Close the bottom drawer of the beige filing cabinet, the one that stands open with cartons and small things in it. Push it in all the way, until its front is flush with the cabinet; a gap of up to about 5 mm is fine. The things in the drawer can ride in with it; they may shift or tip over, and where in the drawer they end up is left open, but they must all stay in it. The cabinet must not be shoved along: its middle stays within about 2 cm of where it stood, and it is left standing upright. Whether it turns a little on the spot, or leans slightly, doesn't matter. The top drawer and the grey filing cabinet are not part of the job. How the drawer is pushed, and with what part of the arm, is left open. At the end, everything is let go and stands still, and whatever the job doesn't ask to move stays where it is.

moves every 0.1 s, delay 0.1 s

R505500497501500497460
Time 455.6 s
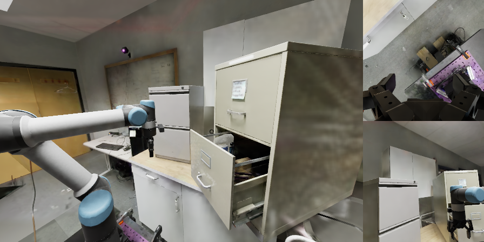C513 R447588425497600500528501404085

R510500495502500493460
R514500493503499491460
R513501493503499491460
R513502492503499491460
R513502492503500491460
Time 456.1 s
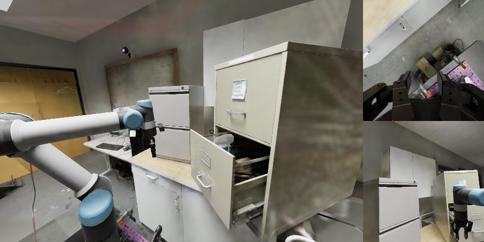C513 R452587423510599504529501404026

R513502492502500491474
R513502492502500491488
R513502492502499491500
R513502491503499492500
R513502491503499492500
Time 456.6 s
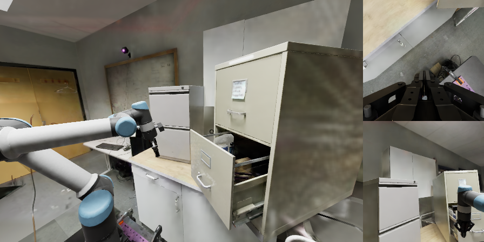C513 R458587420523597508530501405002

R513502492503500491498
R513502493503500491498
R513502492503500491498
R513502492503499492498
R513502492502499491498
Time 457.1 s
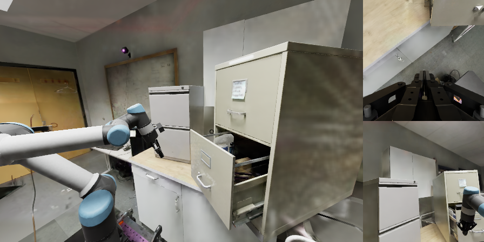C513 R465587416537592513531501405002

R513502493502499491498
R513503492503500491498
R520494488503500492498
R527485484503500492498
R539474478502499491498
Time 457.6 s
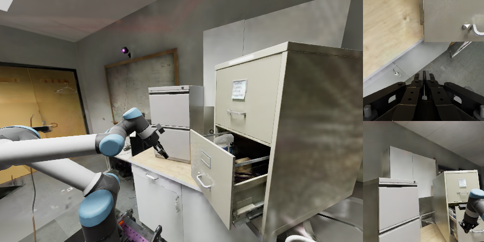C513 R472585412550585518532501405002

R544470475503499491498
R548467473503499491498
R548467474503500491498
R546469475503500491498
R544471477503500491498
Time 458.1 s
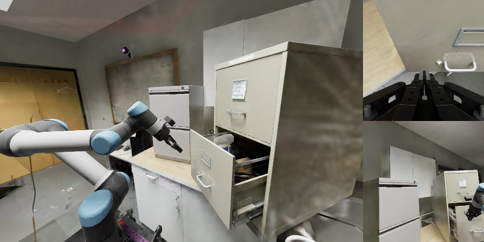C513 R495569400563575522533501405002

R536477481503499491498
R530481484503499491498
R516490491502499495498
R506497496
hold
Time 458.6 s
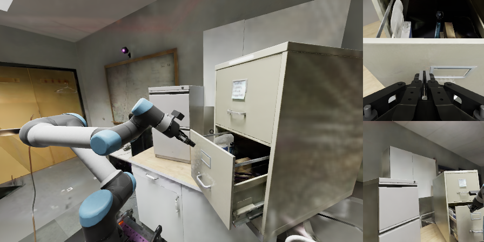C513 R506562394570567526534501406002

hold
R500502500
R500502500
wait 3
R506502502500500499498
R511501504
R515501506501500498498
R513500505
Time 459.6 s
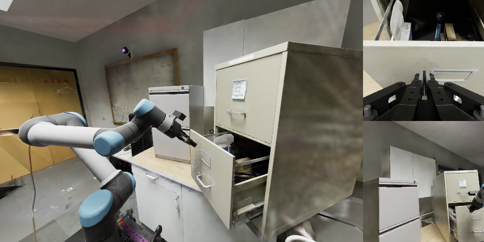C513 R508562395570566526534500406002

R511500504501500498498
R510500504
R510500504500500498498
R512500505500500498498
R514500506501500498498
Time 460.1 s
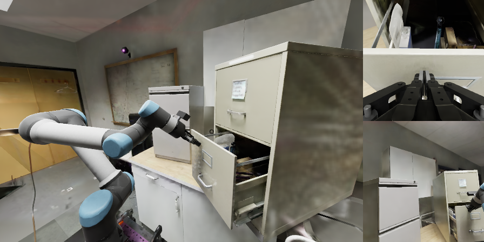C513 R513562397572564526534500406002

R516500506501500498498
R516500507501500498498
R516500507501500498498
R516500507501500498498
R513499505
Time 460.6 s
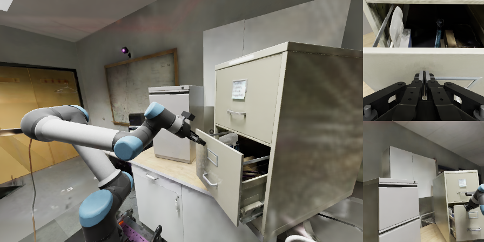C513 R520563399574562527534500406002

R513500505501500498498
R514499506
R516499507501500497498
R516499506
R516499506501500497498
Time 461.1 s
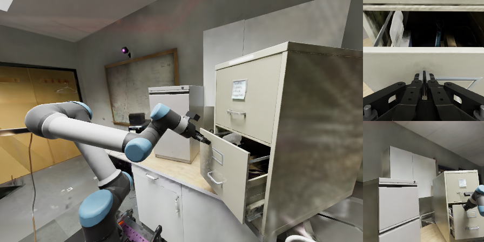C513 R527563401576559527534500406002

R516499507
R513499506501500498498
R513499506501500498498
R514499506
R517499507501500497498
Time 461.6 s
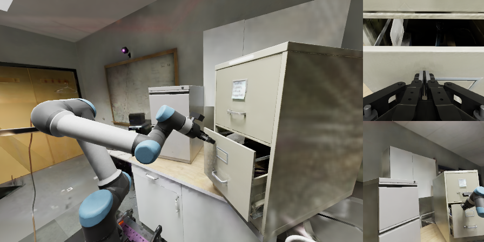C513 R534563404578556528534500406002

R516499507
R516499506501500497498
R514499506
R513499506501500498498
R508499504
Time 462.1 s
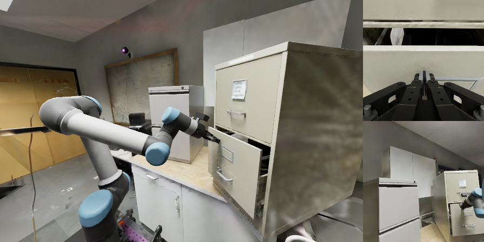C513 R540563406579554528533500406002

R508499504
R508499504
R510498505501500499498
R509499504
R508499504
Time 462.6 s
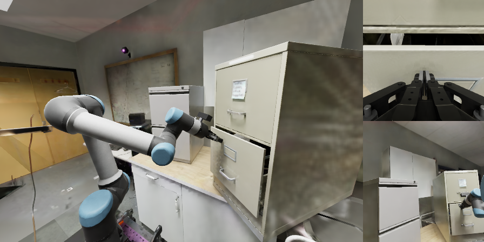C513 R544563407580553529533501406002

R507499504500500499498
R506498504
R506498503
R506499503
R505499503501499499498
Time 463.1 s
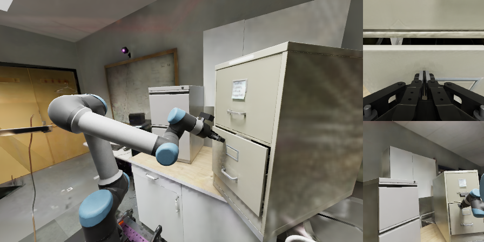C513 R546563408580552529533500406002

R505498503
R504498503
R504499503
R503499502
R503498502
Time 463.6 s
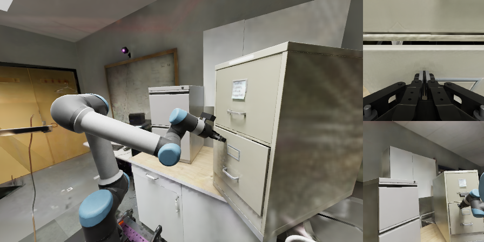C513 R548563409581551529534501406002

R503498502
R503499503500500499498
R504499502
R503498502
R503498502
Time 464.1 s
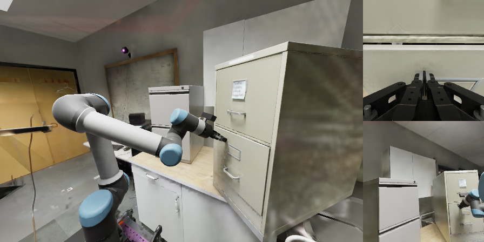C513 R549563409581551529534500406002

R503498502
R504498503
R504498502
R502498502
R501499502
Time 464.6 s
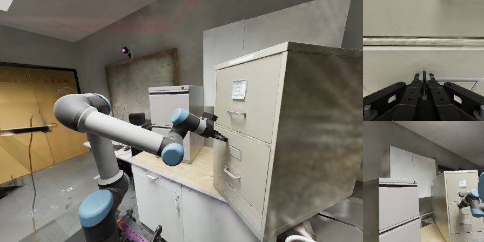C513 R550563410581551529534500406002

R501499501
R501498501
R500498501
R500499501
R500499501
R500498501
R490492498500500499540
R479485494500500499540
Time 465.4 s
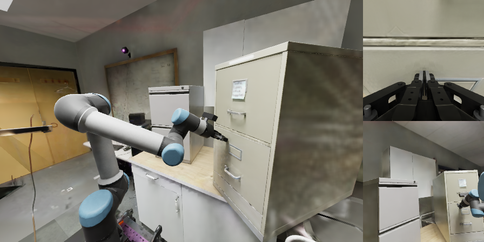C513 R550563410581551529534500406003

R468477489500500499540
R464474487500500500540
R463473487500500500540
R464475488500500500540
R472481490500500499535
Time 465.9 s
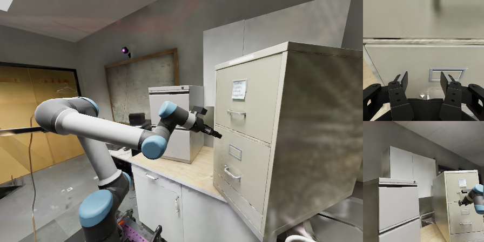C513 R536553405581551529534500406056

R479485493500500499524
R490492496500500499512
R495496499
hold
hold
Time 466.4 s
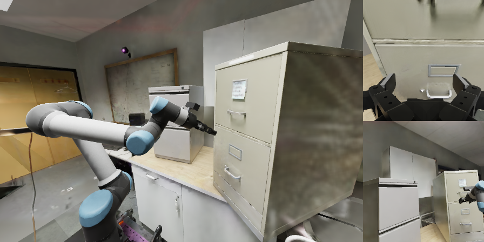C513 R530549403581550529534500406085

hold
hold
hold
hold
hold
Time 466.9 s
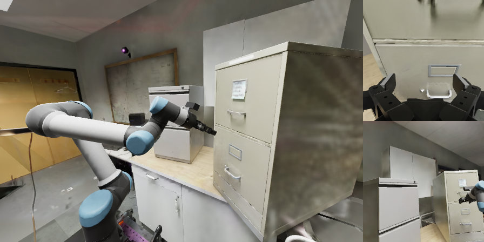C513 R530549403582550529534500406085

hold
hold
hold
hold
hold
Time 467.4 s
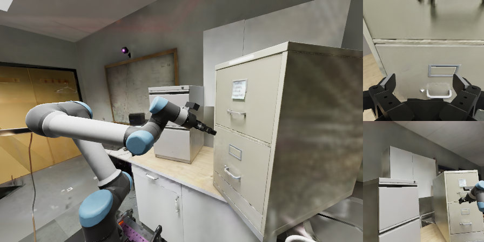C513 R529549403582550529534500406085

done
